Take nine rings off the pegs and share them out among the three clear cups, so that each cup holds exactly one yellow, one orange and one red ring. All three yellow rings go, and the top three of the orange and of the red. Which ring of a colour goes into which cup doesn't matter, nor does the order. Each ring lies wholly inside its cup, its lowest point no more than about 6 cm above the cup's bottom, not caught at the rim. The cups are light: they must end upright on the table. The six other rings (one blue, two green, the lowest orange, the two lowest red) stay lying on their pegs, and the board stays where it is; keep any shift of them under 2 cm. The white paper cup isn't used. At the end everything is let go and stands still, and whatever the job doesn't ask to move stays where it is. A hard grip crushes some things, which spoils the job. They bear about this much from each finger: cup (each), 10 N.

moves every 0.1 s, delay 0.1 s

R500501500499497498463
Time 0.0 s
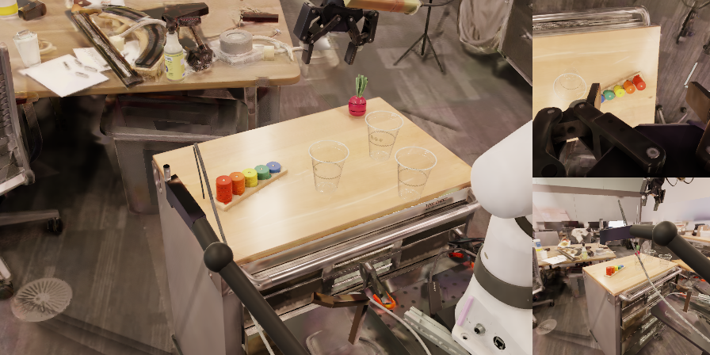C536 R527627505481598497410481461086e613550412

R500503499499493497463
R494503503499485496466
R488502507499478495477
R478500514499469495487
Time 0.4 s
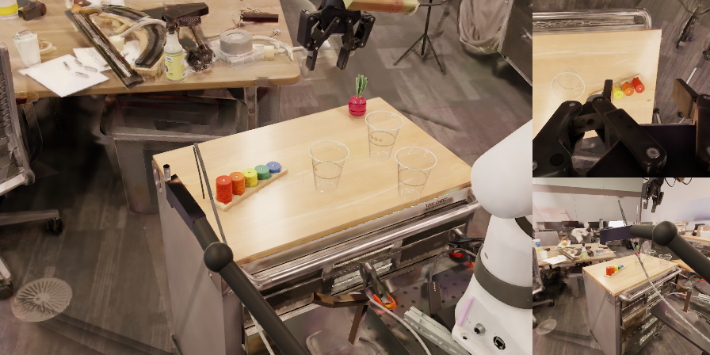C536 R527629505483598496413483454058e612549414

R471499520500463495500
R462503529502460496500
R456508536504459497500
R455523536504458497500
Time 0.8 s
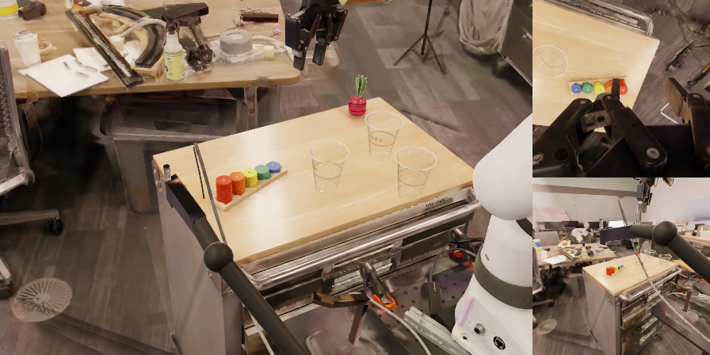C536 R518629510488599494433488426050e605547425

R455536536505457497500
R455554534505457497500
R456566532505456497500
R457574529505456497500
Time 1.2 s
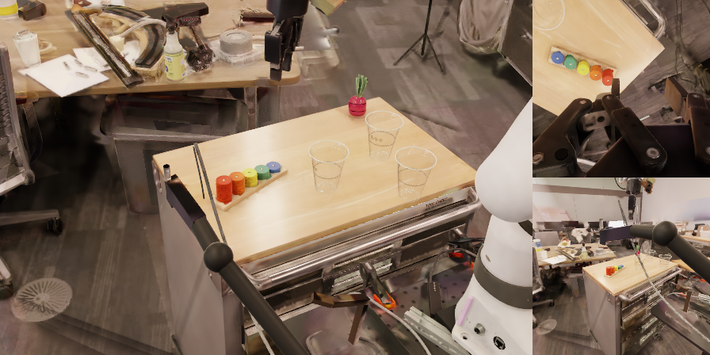C536 R506640519493600495470493405050e594547440

R457578527504456497500
R458577526504456498500
R458574525504456498500
R458567525504456499500
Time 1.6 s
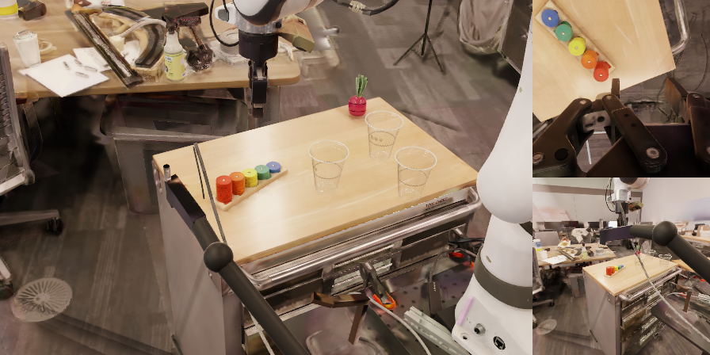C536 R495664525498600498513498401050e580553454

R458562525504457499500
R460554523504461500500
R463549521503464501500
R470541518502471501500
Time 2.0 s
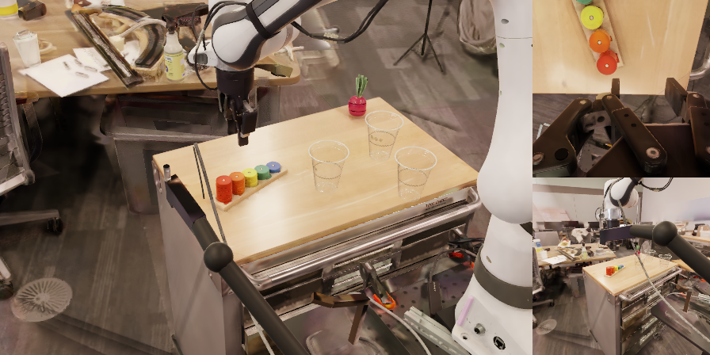C536 R486681530500600500548500413050e569561465

R475536515502477501500
R482528511501485501500
R487523507500491501500
R494516503499495501500
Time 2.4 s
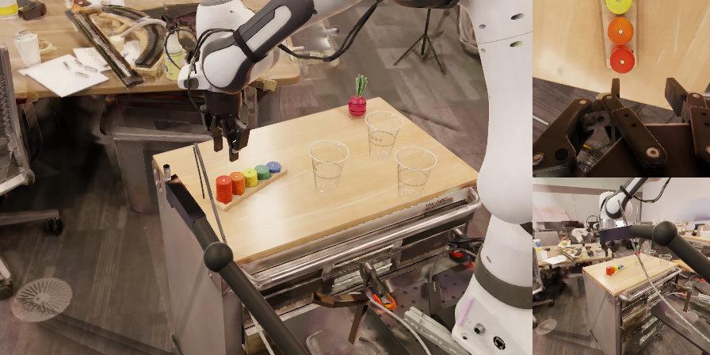C536 R479695533500600501569501427050e562569473

R499512501499497500500
R500506501
R499502502
R499499503
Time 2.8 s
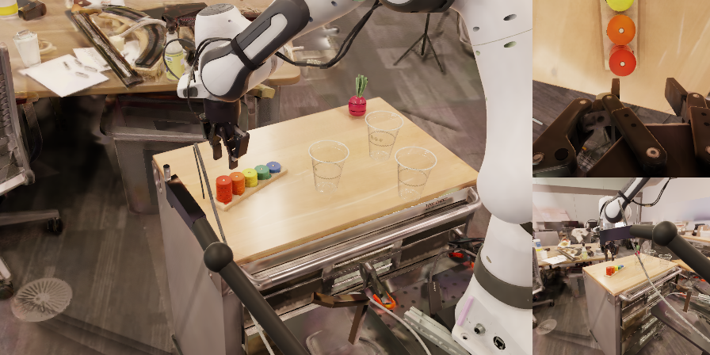C536 R479699532501600500570499429050e561571475

R498498503
R498498503
R499498503
R499499502
hold
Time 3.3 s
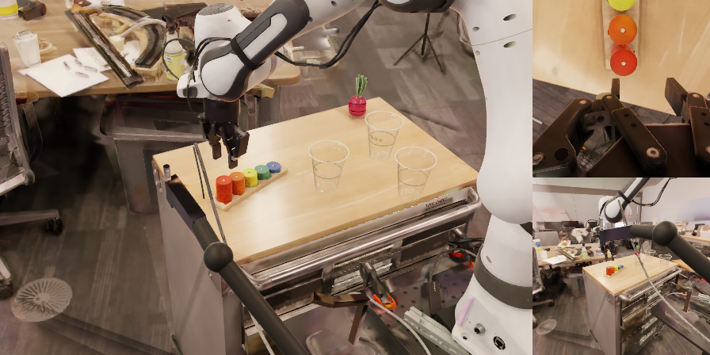C536 R478699533500600500571500429050e561571475

hold
hold
hold
hold
